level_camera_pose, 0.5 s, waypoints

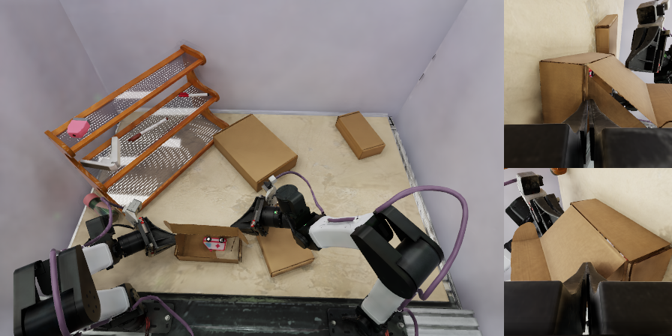R -45 766 324, -89 39 25, 38 92 -7, 0. L -216 797 298, 80 29 52, 32 -95 3, 0. Camera 856, 0 83 56, 100 0 0
R489692331411539525538592493000 L446699324580529552532405503000

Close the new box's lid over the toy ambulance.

R488693328414546521546589495000 L445701325577533554536407506000
